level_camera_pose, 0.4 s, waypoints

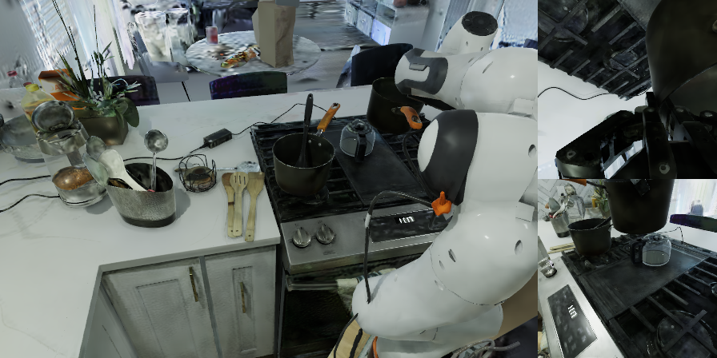R 465 461 943, 12 79 60, -87 -21 45, 5. Camera 758, 0 63 78, 100 0 0
R616615486512579560413479545005

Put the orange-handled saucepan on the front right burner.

R651625473530578554429481567000
